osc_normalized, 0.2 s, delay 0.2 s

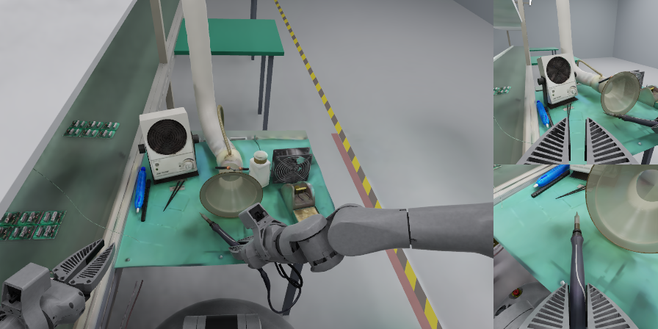R 498 -39 63, 47 40 -78, 65 -76 0, 21. L 410 244 203, 91 -32 -27, -34 -94 0, 20. Camera 14 -24 816, 73 -5 -68, -4 -100 3

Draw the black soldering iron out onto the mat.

[0.048, 0.049, -0.056, -0.007, -0.002, 0.007, 1.00, 0.000, 0.000, 0.000, 0.000, 0.000, 0.000, 0.64]
